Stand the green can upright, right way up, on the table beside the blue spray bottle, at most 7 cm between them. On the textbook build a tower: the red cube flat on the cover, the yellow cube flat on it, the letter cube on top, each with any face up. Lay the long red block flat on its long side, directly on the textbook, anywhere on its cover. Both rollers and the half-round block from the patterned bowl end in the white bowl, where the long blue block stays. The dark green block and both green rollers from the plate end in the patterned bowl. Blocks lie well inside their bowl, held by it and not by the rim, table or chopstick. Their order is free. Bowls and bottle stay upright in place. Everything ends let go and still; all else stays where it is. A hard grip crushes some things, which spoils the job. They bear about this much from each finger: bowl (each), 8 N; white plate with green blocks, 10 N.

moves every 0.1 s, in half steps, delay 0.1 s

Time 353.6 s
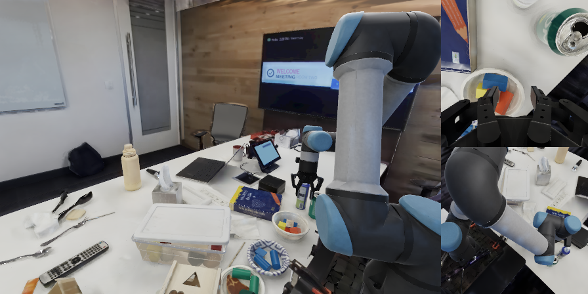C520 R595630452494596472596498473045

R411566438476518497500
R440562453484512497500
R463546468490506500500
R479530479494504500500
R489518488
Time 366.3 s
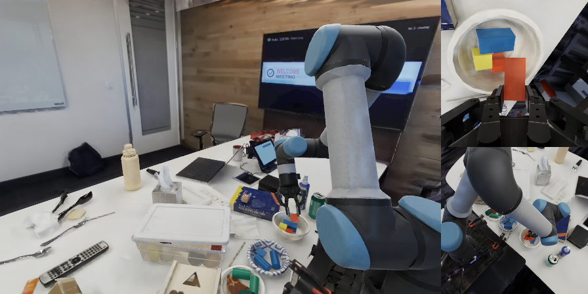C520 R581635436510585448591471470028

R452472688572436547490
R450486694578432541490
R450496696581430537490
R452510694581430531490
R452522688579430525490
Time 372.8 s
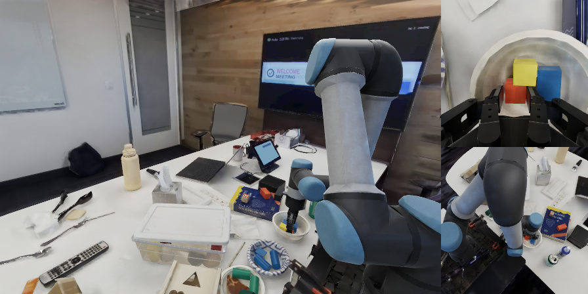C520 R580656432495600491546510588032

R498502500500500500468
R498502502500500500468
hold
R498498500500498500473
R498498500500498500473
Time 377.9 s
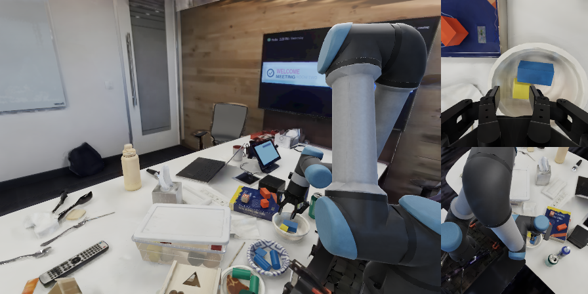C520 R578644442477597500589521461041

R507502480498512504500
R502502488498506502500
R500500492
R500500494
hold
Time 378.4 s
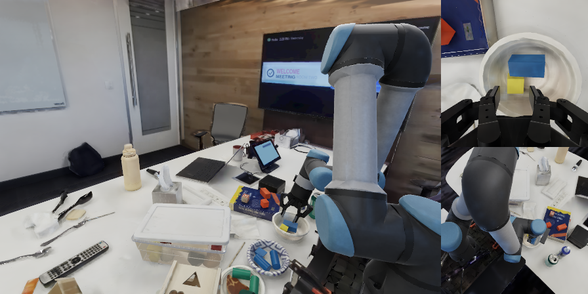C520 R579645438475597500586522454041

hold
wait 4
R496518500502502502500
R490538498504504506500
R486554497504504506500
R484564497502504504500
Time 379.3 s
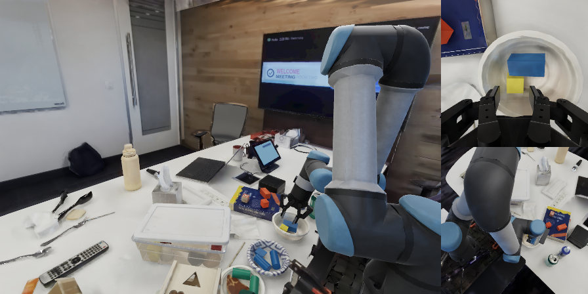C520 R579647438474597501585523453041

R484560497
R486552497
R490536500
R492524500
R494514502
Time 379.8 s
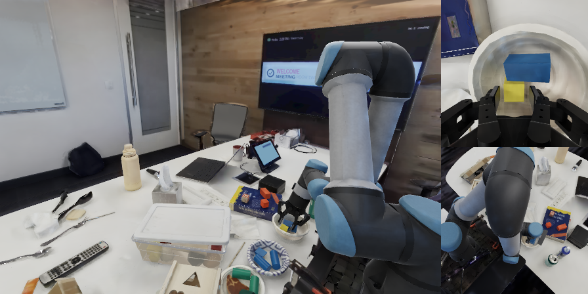C520 R577655438473596502584525452041

R496508502
R498504502500500500460
R498502502500500500460
R498502502500500500460
hold
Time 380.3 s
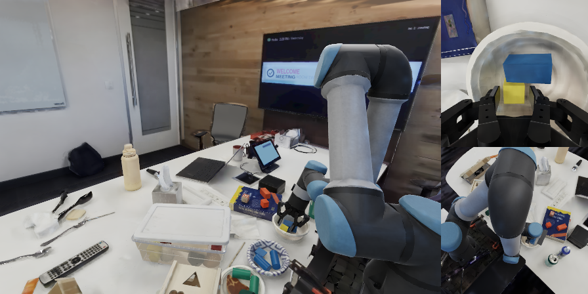C520 R577655438473596502584525452032

R498500500500500500468
R500500500500500500472
R500500500500500500472
R500500498500500500472
R500484498
R500466498
R500434500
R498406500
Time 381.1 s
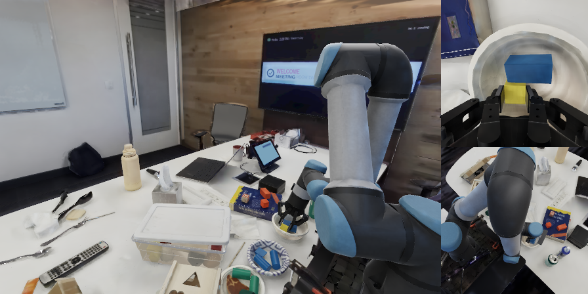C520 R576653438473596502584525452028

R489392522494514498490
R480388543490528496490
R463400583482552489490
R449414614477572485490
R440434636473586483490
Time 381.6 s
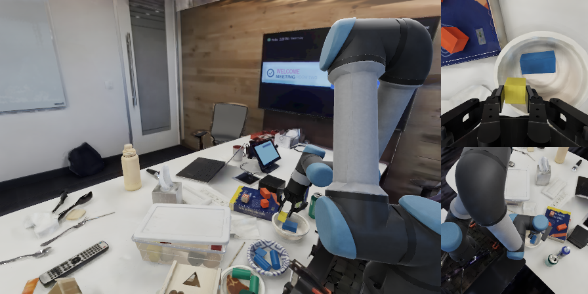C520 R573639445475597500577520439028

R436450647473592481490
R438466638477586481490
R445478626481578481490
R456488598485562485490
R467492577489550488490
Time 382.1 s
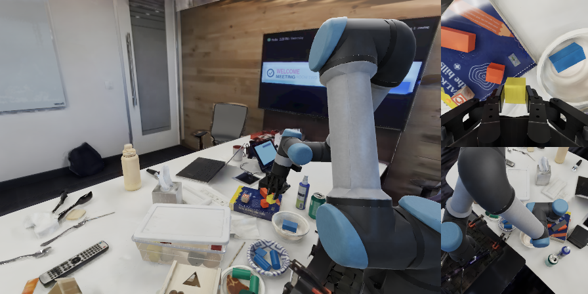C520 R565633464483599497547506412028

R478496549492532492490
R487498529494520494490
R493498514496510498490
R498500506
hold
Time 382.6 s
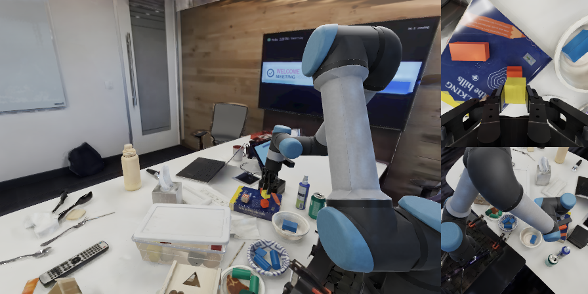C520 R561632472487599496531500405028

hold
hold
hold
hold
R502510500510500496490
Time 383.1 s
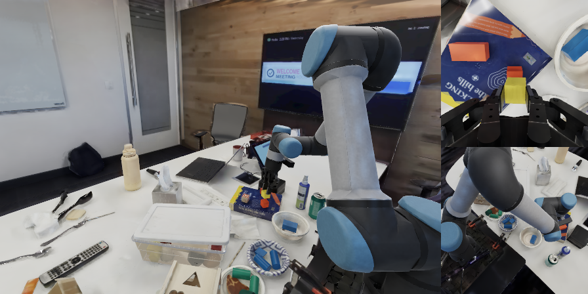C520 R561632472487599495531499405028

R500520502518500495490
R500530500518500495490
R500536498514500497490
R500530496508500498490
R500522496
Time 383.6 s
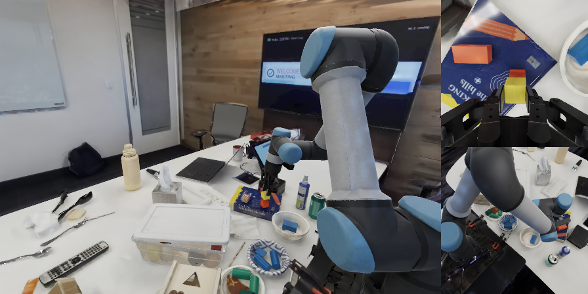C520 R562636472489599503531506405028

R500514496
R498508496
R498506496500500500514
R498504496500500500514
R500502496500500500514
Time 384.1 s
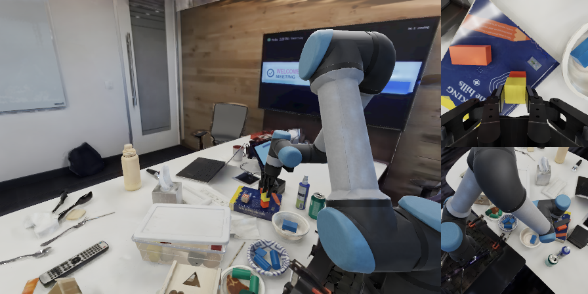C520 R562637472489599503531507405028

R500502498500500500514
R500500500500500500514
hold
hold
hold
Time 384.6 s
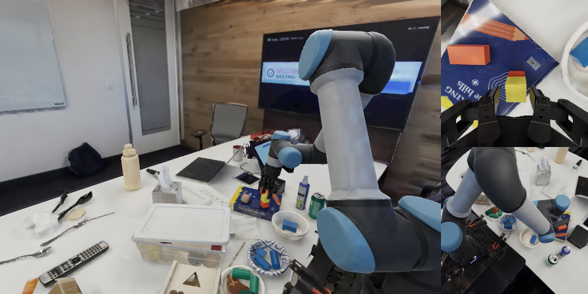C520 R561638472489599503531507405042

R502482500
R504466500
R494452504502488498500
R484442509502478496500
R453452522502452490500
R429464533504430488500
R406486542505412484500
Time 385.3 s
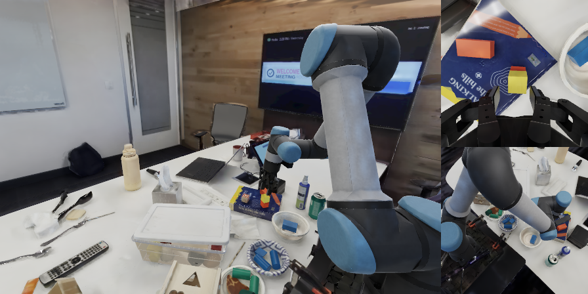C520 R558632473491600502543506410042

R392506548503400484500
R394524546501404484500
R400536542501410486500
R423540533500430490500
R443540526500448492500
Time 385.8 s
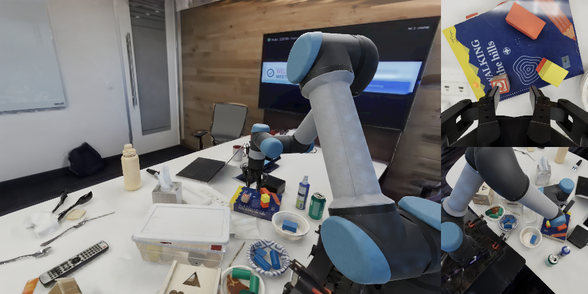C520 R545633478497600500577502437042

R463530516500468496500
R480520511500482498500
R488510507500490498500
R494504506
R496500504
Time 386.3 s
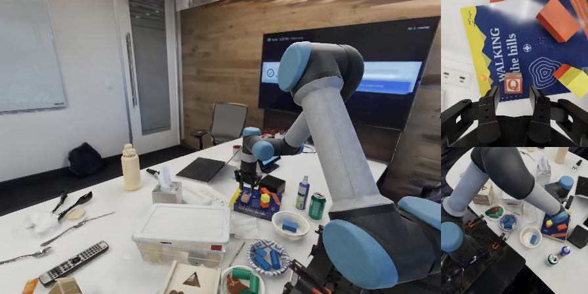C520 R539638481500600500587500452042

R498498504
hold
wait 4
R502520498500504502500
R502540498
R502556498
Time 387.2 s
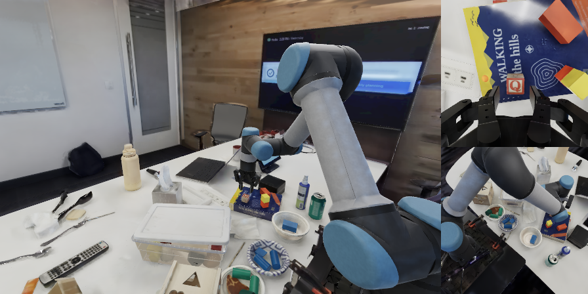C520 R539639481500600500588500452042

R502566498
R504562498
R504554498
R504538498
R504524500
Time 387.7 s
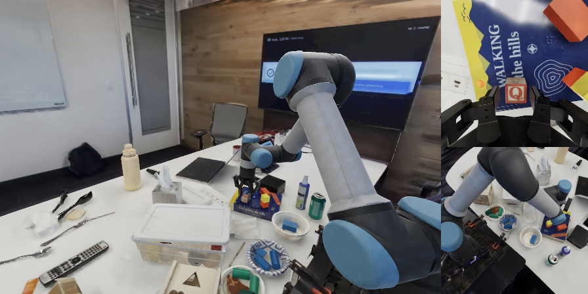C520 R538647481500600500587500451042

R504514500
R504508500
R504504502500502500460
R504502502500502500460
R502500500500502500460
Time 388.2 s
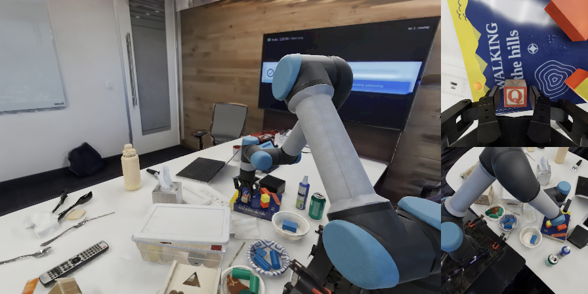C520 R539649481500600500587500451042

hold
R500500500500500500466
R500500500500500500472
R500500500500500500472
R502478500500498500472
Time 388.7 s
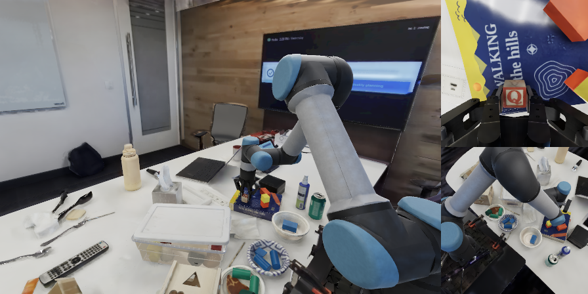C520 R539649481500600500587500450028

R502456498
R524422489500472498490
R549394478498446498490
R576386465498416498490
R598388456498392498490
R606404452498382498490
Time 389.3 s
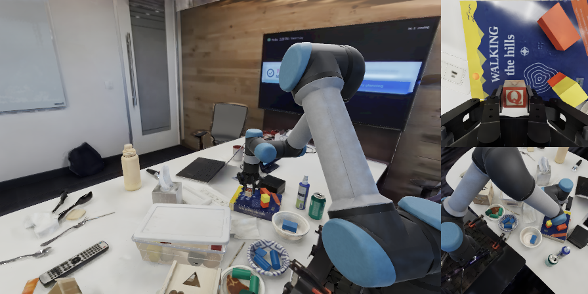C520 R545636478500600500596499473028

R608422450498380498490
R592450458498398498490
R576474465498418500490
R549488476498446500490
R531496485498468500490
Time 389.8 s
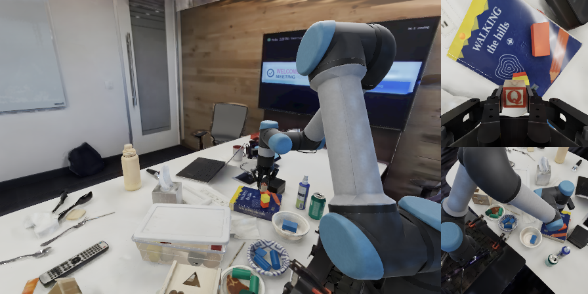C520 R559628473501600499597499526028

R516498491500482500490
R508498494500492500490
R504496496
R502496498
R500496498
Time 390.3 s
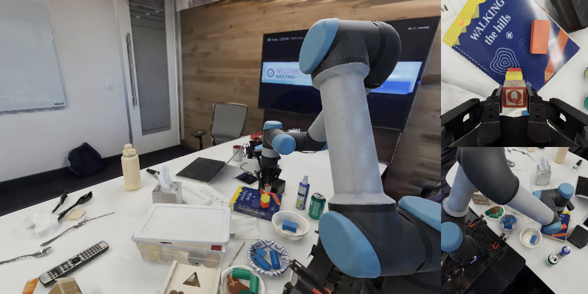C520 R561628472501600499594499533028

hold
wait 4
R498514500
R498528500
R500536500
R500540498
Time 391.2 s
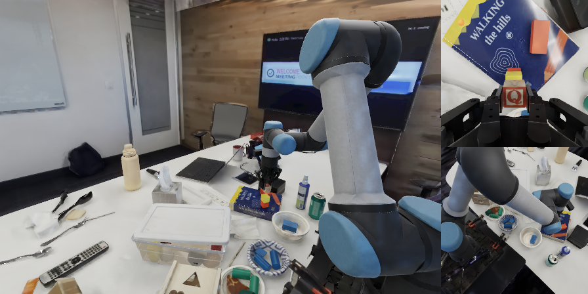C520 R561629472501600499594499533028

R500532498
R498524498
R498516498
R498512498
R500510498498500500514
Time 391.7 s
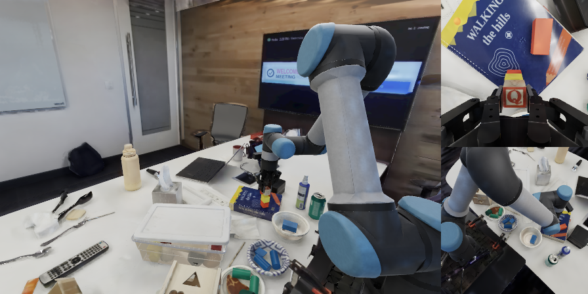C520 R561632472501600499594499533028

R500508498498500500514
R500506498500500500514
R498504498500500500514
R498502500500500500514
hold
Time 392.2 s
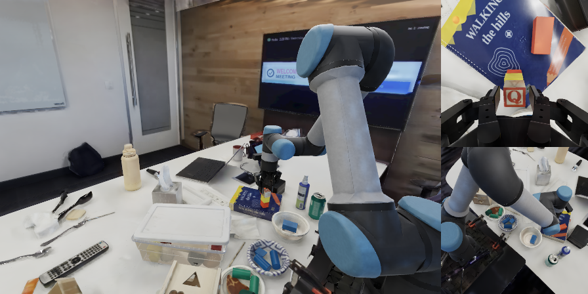C520 R561633471501600499594499533041

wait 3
R500480502
R500460502
R499452484500504498500
R495446466500506496500
R490468415502514490494
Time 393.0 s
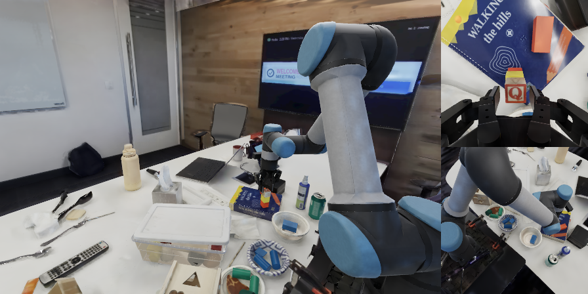C520 R561630471502600498595499532041

R485490369503522486494
R481518325503528482494
R480538297503532480490
R479554281505534478500
R479564273505536476500
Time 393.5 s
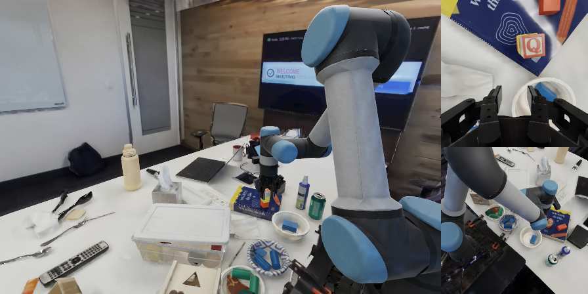C520 R558631447510599498598491520035

R479570273507536476500
R479574273507536476500
R483568295507532480500
R486564313507528482500
R490552353505522486500
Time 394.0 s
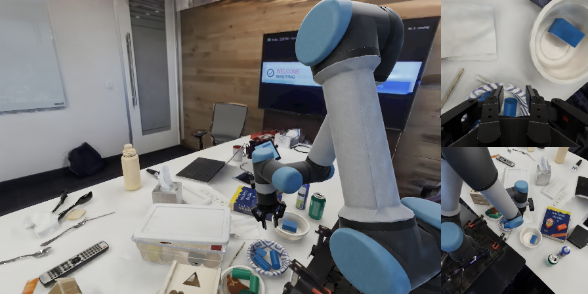C520 R555642414521598498598479501031

R493542386504518488500
R495528426502512492500
R498516454502506496500
R499508476
R501504488
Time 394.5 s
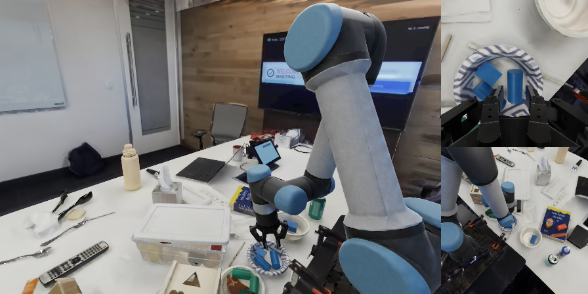C520 R553647401525597498597474494031

R500502494
hold
hold
hold
hold
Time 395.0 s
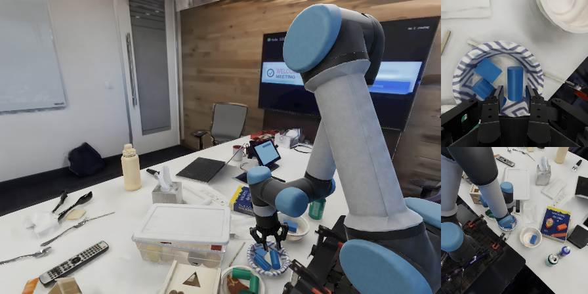C520 R553647400526597498596474494031

hold
R506520498
R512538495500502500500
R516554495
R518562495
R516556497
R514550499
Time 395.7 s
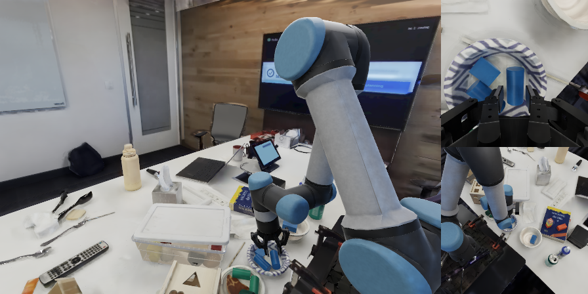C520 R555653399526597498596474493031

R510534500
R508522500
R506512502
R504506502
R502502502500500500469
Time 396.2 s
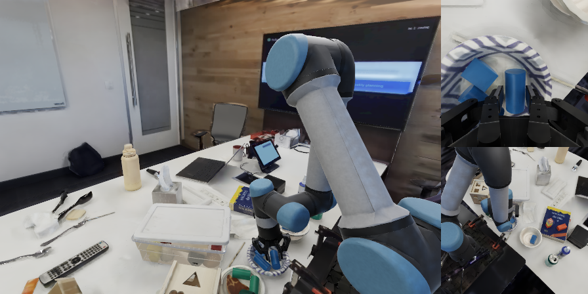C520 R556658399526597498596474493031

R502500502500500500469
R502500502500500500469
hold
R500500502500500500473
R500500500500500500473
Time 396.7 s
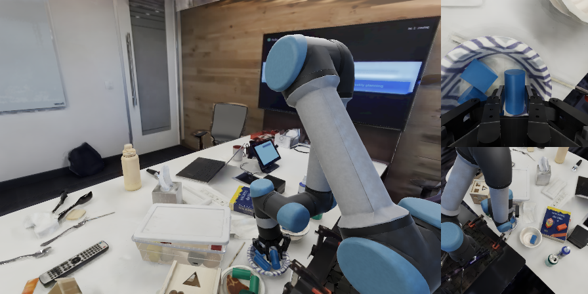C520 R557658399525597498596474493027

R500500500500500500473
hold
R500480500
R500460500
R508424510504516502490
R517396521510532504490
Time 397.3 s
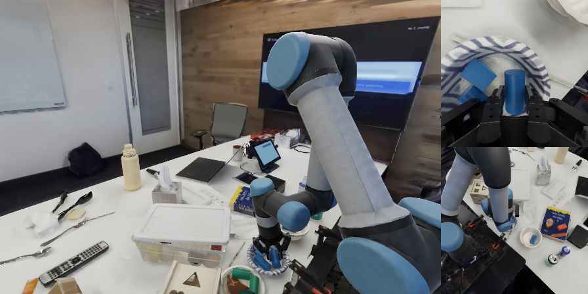C520 R557656399526597498596474493027

R532392539516560509490
R544398554521584513490
R553418564523602515490
R561436573525612517490
R563454577523618517490
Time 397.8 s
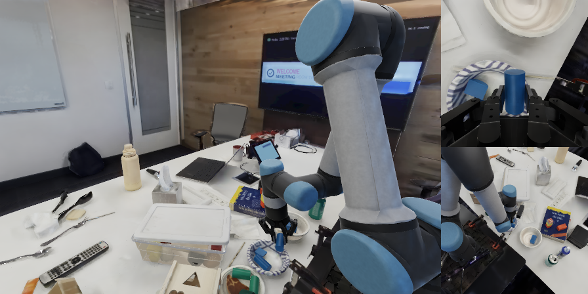C520 R562642405521598499590481461027

R565466579521622519490
R567478579519624519490
R567486579517624521490
R567496581515624521490
R567504583513624521490
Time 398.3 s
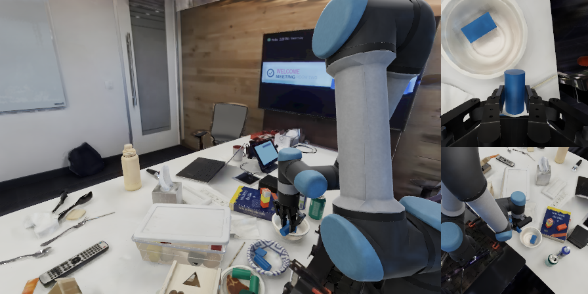C520 R573637418509600499544495410027

R565516585511624520490
R565528585507624520490
R559546577505612518490
R553564570503600518490
R538570552501572512490
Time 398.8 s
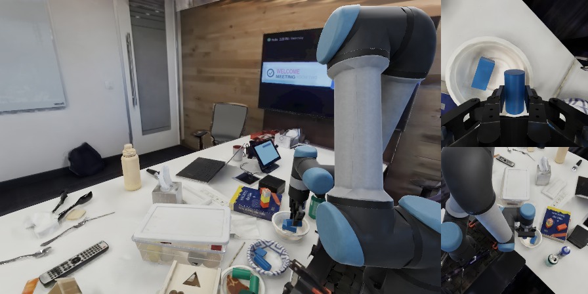C520 R581641428500600501488501401027

R525572535502546508490
R513562521502526506490
R505550512500514502490
R502534508500506502490
R502520506
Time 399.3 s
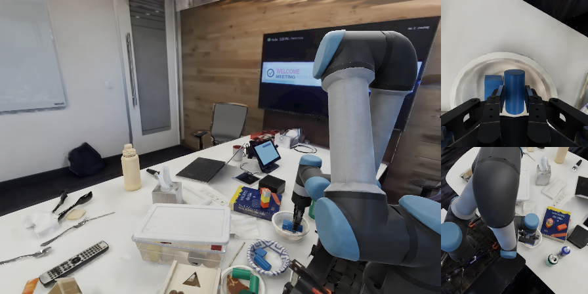C520 R585651433496600501464500407027

R500512506502502500514
R500506504502500500508
R500502504502500500508
R500500504502500500508
R500500502500500500508
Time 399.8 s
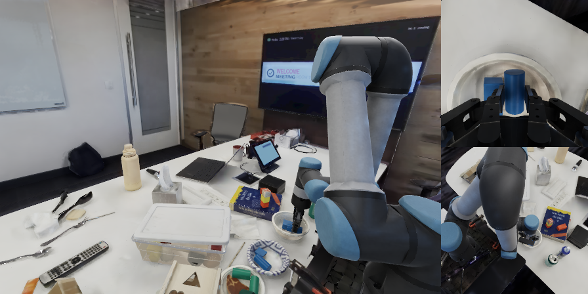C520 R585653433496600502463500407038

hold
hold
hold
R500482500
R500464500
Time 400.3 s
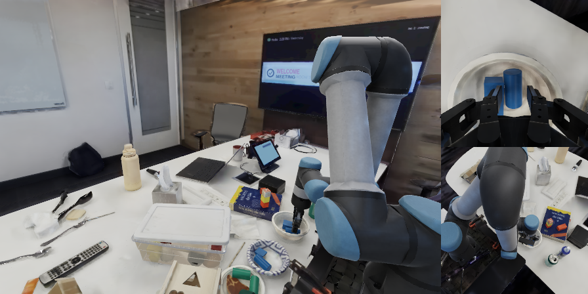C520 R585653433496600502463500407035

R489444488498506502500
R475430473496512504500
R441438437492526508506
R410448408486538511506
R381470381479548513506
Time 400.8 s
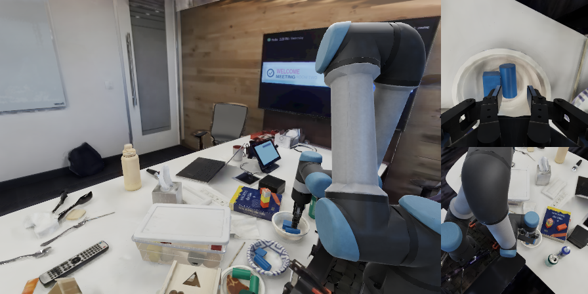C520 R581644430494600500457497410035

R362488362475554515506
R354506356473558515500
R354516354473558513500
R367522366476552511500
R383524381476546509500
